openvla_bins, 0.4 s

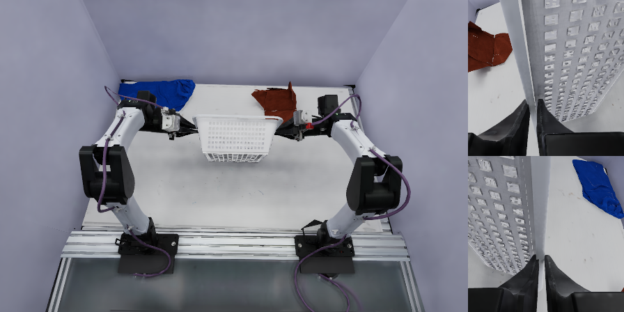R 139 -84 894, -99 4 13, -2 -99 13, 8. L -126 -90 886, 98 7 16, -5 99 -12, 8. Camera 961, 2 -45 -89

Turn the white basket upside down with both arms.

127 133 129 71 126 127 0 127 131 129 70 127 126 0
